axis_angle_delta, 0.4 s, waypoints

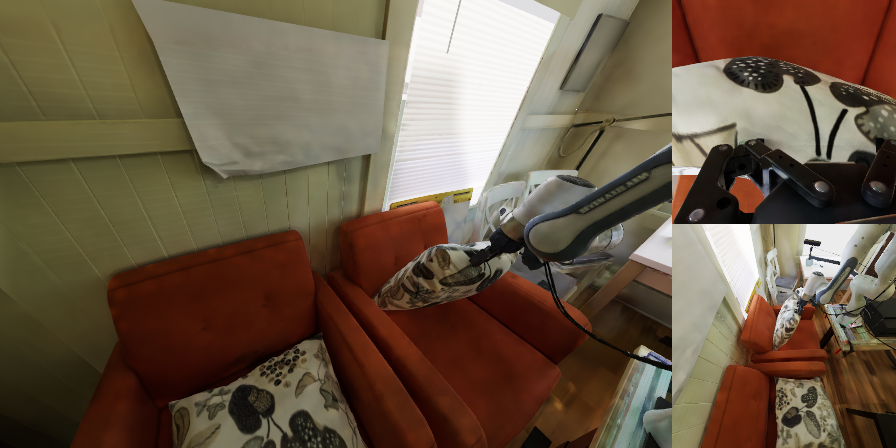R 474 -29 77, 29 -1 -96, 4 100 0, 88. Camera 256 663 548, 73 -45 -52, -50 -86 3

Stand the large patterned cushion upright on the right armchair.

position: 2.5 -0.1 1.4; rotation: -0.36 -0.93 0.08 1.6; gripper: 8.8
